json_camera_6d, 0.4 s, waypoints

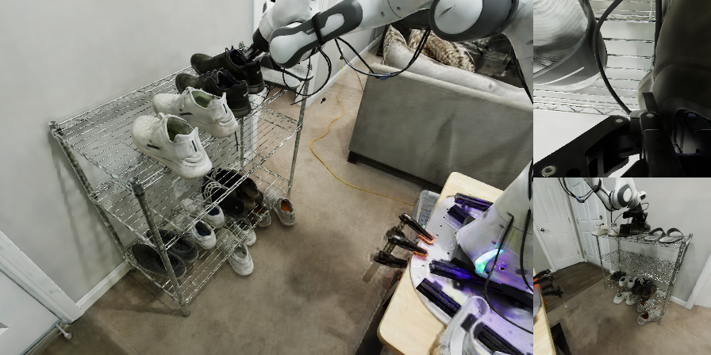R -72 -410 1012, -51 19 84, -61 61 -51, 11. Camera 661, 4 -71 -70
{"arm": {"position": [-0.072, -0.410, 1.012], "rotation": [0.607, 0.772, 0.190, -0.611, 0.606, -0.509], "gripper": 0.011}}

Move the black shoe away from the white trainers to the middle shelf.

{"arm": {"position": [0.065, -0.388, 0.947], "rotation": [0.685, 0.726, 0.068, -0.599, 0.613, -0.515], "gripper": 0.000}}
